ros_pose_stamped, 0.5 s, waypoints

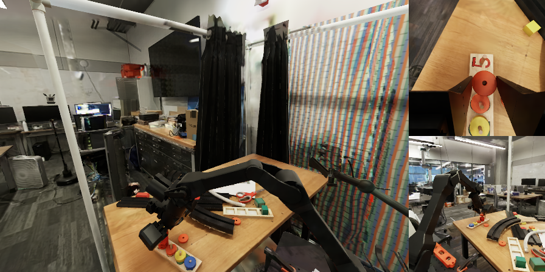R 494 234 71, 50 10 -86, 22 -98 1, 34. Camera 49 460 524, 69 -68 -24, -71 -71 -2
pose: {position: {x: 0.4937, y: 0.2340, z: 0.0708}, orientation: {x: -0.958, y: -0.106, z: -0.266, w: 0.024}}
gripper: {position: 0.0339}

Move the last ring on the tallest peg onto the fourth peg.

pose: {position: {x: 0.4940, y: 0.2342, z: 0.0629}, orientation: {x: -0.958, y: -0.103, z: -0.266, w: 0.025}}
gripper: {position: 0.0299}
